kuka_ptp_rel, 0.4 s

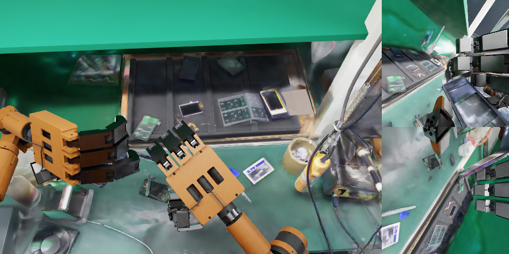R joints 104 -86 -130 -96 31 -6 -35, 396 33 173, 26 8 -96, -94 24 -23, 85, tips -132 -41 141, -189 -138 129, -165 -167 127, -139 -192 114. L joints -137 -73 -65 38 -136 -128 -34, 445 176 241, 54 -55 -63, 11 -70 70, 35, tips -130 58 131, -157 125 115, -102 125 123, -78 148 112. Camera 66 14 938, 54 -3 -84, -6 -100 0

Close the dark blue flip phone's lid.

R: PTP_REL {A1 -6.01, A2 -2.83, A3 -3.00, A4 4.01, A5 -3.94, A6 -8.95, A7 -3.08}
R: GRIP(83.8)
L: PTP_REL {A1 -2.00, A2 1.00, A3 3.74, A4 -1.24, A5 -2.06, A6 -0.76, A7 2.68}
L: GRIP(33.9)
